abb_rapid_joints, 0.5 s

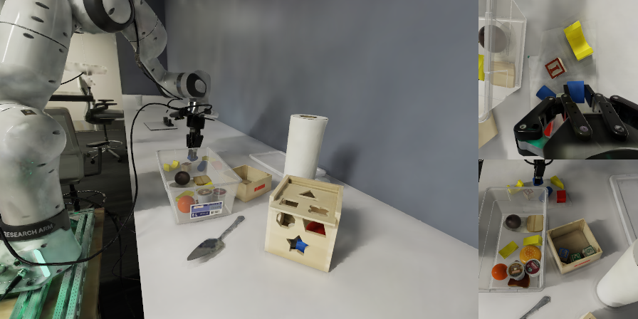R joints 33 21 3 -108 -6 111 35, 452 305 52, -19 -23 -95, -10 97 -21, 31. Camera 205 -629 374, 43 84 -33, 90 -44 5
MoveAbsJ [33.4,20.6,2.5,-107.6,-5.7,111.1,35.1], vmax, fine, tool0;
g_MoveTo 30.9;

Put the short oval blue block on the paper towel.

MoveAbsJ [33.2,21.7,2.8,-109.8,-5.8,116.0,33.8], vmax, fine, tool0;
g_MoveTo 0.0;
